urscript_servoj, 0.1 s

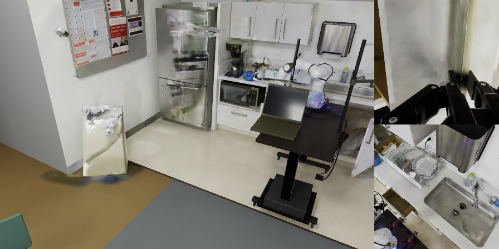R joints 65 83 17 -93 -107 114 77, 207 467 -279, 78 -1 -63, -63 -1 -78, 18. Camera -3036 -241 1180, 76 45 -46, 51 -86 0
servoj([1.1422, 1.4460, 0.3047, -1.6156, -1.8676, 1.9889, 1.3370])
rq_move(202)

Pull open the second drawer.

servoj([1.2064, 1.4678, 0.3617, -1.6218, -1.8237, 1.9322, 1.3794])
rq_move(255)
